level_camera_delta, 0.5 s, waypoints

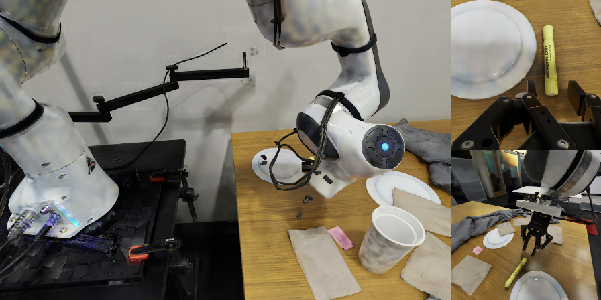R 248 500 501, 5 76 64, 100 0 -8, 41. Camera 572, -4 63 78, 100 6 0

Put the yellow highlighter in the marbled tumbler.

R510549514500500500501
